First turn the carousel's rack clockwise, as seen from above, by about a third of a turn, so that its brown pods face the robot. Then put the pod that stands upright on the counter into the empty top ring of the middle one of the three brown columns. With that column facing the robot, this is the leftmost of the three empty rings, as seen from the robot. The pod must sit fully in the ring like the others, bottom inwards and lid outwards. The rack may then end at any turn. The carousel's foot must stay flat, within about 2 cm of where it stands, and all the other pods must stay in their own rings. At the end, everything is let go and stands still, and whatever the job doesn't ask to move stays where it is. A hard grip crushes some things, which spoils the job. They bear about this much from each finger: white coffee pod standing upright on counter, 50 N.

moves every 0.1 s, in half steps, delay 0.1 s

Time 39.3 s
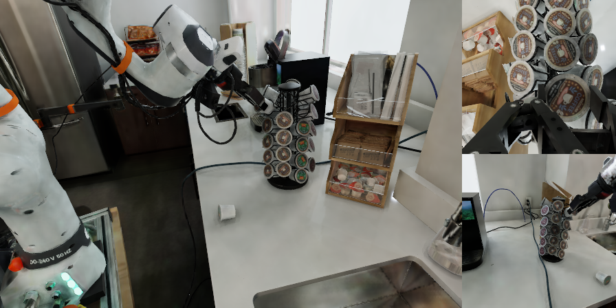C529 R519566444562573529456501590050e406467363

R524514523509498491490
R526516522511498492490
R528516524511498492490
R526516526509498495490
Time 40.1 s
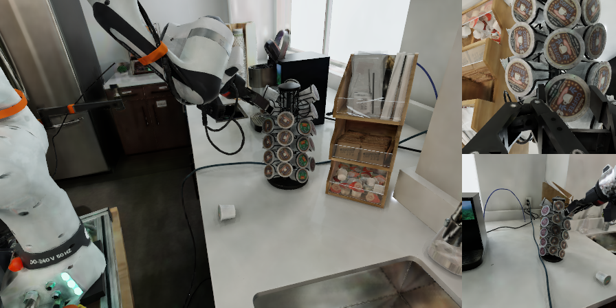C529 R523568445568565533455501589050e412469367

R504506516
R502506516
R502506514
R503504510
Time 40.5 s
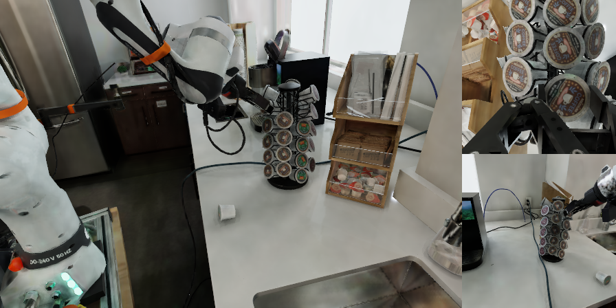C529 R523568447568565534455500589050e413469367

R503502504
hold
hold
hold
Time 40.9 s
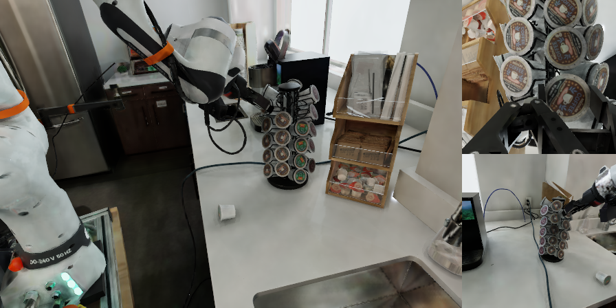C529 R524569448568565534455500589050e414469368

hold
hold
hold
hold
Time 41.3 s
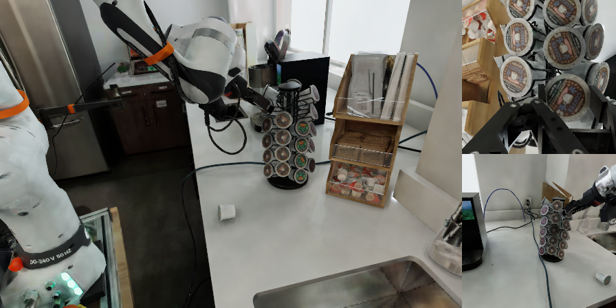C529 R524569448567565535455500589050e414469368

R500500498500500500519
R500500498500500500519
R500500498500500500519
R500500498500500500513
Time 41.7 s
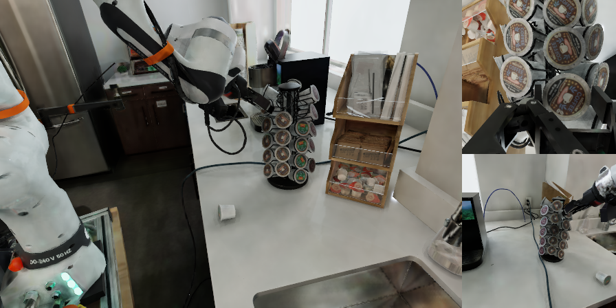C529 R523569448567566535455500589065e414469368

hold
hold
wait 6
R478482489
R456466478
